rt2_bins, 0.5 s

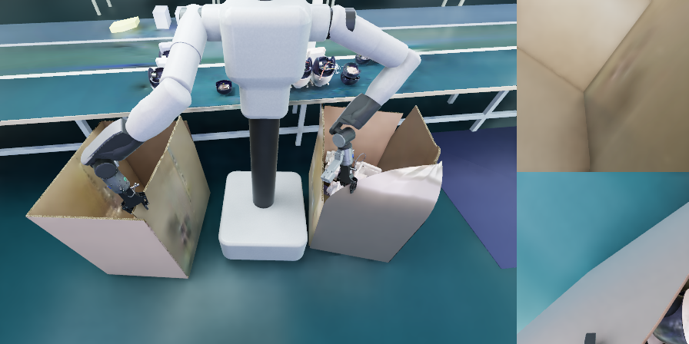R -169 -381 -156, -31 -25 -92, 71 58 -40, 27. L -348 469 -73, -1 -14 -99, 59 -80 11, 29. Camera -863 -5 748, 66 3 -75, 3 -100 -1

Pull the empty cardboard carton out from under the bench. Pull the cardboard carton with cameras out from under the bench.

0 108 122 127 128 128 137 203 119 115 128 128 129 133 196
